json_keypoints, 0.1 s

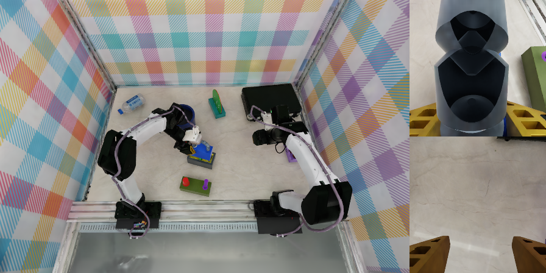R 278 -253 166, 40 14 -91, 20 -98 -6, 58. L 255 53 123, -23 -64 -74, -95 30 4, 40. Camera -172 1 967, 50 1 -87, -1 -100 -1
{"right": {"points": [230.3, -270.0, 274.9, 270.4, -215.2, 168.7, 286.3, -291.2, 163.9]}, "left": {"points": [283.1, 130.0, 211.6, 227.0, 62.5, 124.4, 284.0, 44.5, 122.3]}}

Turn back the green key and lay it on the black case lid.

{"right": {"points": [233.2, -259.0, 275.5, 273.7, -187.1, 180.0, 300.6, -259.6, 168.8]}, "left": {"points": [288.1, 140.2, 273.8, 253.5, 57.9, 192.9, 273.1, 52.6, 192.5]}}
